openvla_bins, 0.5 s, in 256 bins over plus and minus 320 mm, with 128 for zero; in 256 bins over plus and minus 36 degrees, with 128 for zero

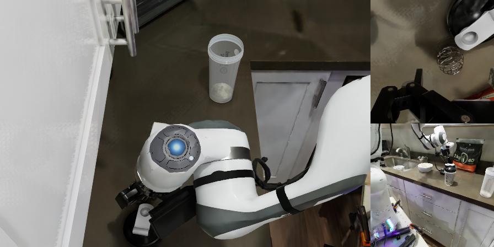R -84 142 902, -20 31 93, -80 49 -34, 87. Camera 906, 0 -60 -80

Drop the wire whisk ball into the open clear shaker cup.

128 127 128 128 128 128 254
